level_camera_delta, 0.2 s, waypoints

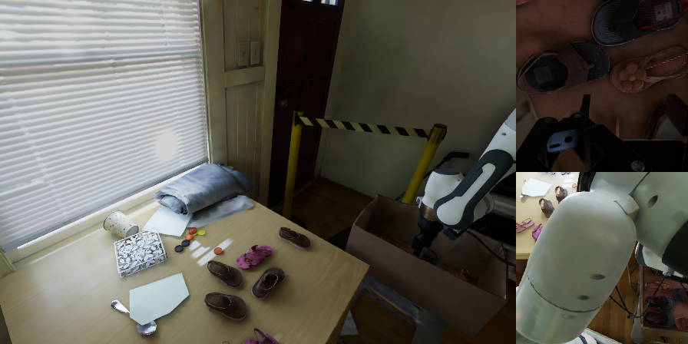R 658 744 673, 8 99 -8, -84 2 -54, 74. Camera 754, 2 52 85, 100 -3 0

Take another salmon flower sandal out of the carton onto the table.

R488507534503503504499
